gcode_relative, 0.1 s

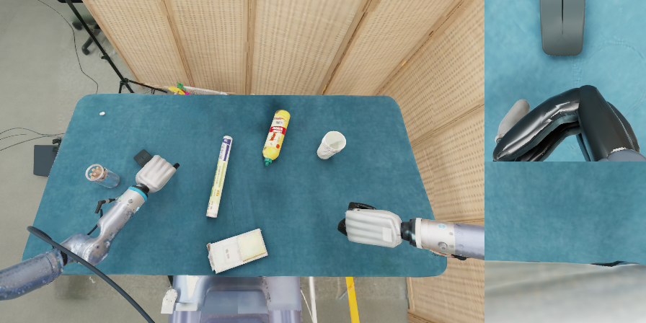R 339 -324 181, 13 -33 -93, -13 93 -35, 48, tips -24 95 114, -40 134 131, -35 80 77, -48 80 63, -63 76 56. L 475 263 60, 8 11 -99, 78 -62 0, 82, tips 17 82 124, 32 151 133, 34 76 83, 44 79 65, 61 78 58. Camera 265 -16 754, 37 1 -93, 4 -100 0

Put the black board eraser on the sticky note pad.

T1 G91 G1 X0.0 Y0.0 Z0.0 A0.0 B0.0 C0.0 S52.1
T2 G91 G1 X2.8 Y5.5 Z-0.9 A0.4 B0.0 C0.5 S80.5
